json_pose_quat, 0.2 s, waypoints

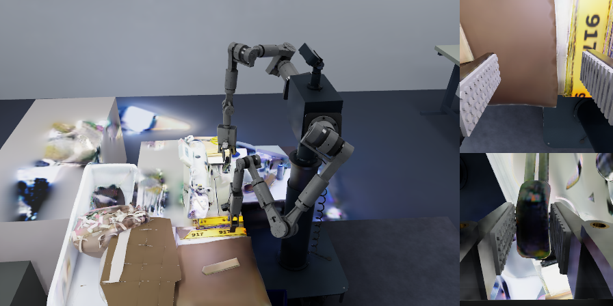R 317 -198 115, 0 4 -100, 94 -35 -1, 26. L 350 298 118, 11 1 -99, 3 -100 0, 59. Camera 495 1561 1365, -9 -82 -56, -99 11 0
{"right": {"position": [0.317, -0.198, 0.115], "rotation": [0.016, -0.821, -0.571, -0.014], "gripper": 0.026}, "left": {"position": [0.350, 0.298, 0.118], "rotation": [0.002, -0.998, -0.015, -0.054], "gripper": 0.059}}

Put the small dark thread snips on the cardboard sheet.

{"right": {"position": [0.322, -0.265, 0.127], "rotation": [-0.008, -0.861, -0.508, 0.011], "gripper": 0.015}, "left": {"gripper": 0.061}}
